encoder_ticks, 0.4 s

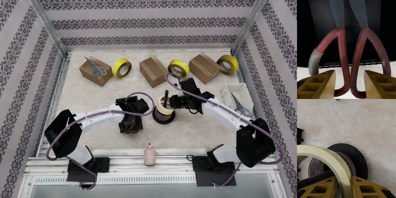R joints 28 78 48 -26 -9 20, 291 -123 116, 42 38 -82, 24 -92 -31, 14. L joints -50 89 56 -54 -3 -58, 169 100 62, 8 1 -100, 10 -99 0, 32. Camera -169 3 961, 49 1 -87, -1 -100 -1
2366,2937,2599,1749,1951,2280,14,1477,3064,2682,1438,2011,1386,32

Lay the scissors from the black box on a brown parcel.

2361,2939,2590,1746,1949,2275,0,1477,3064,2682,1438,2011,1386,31
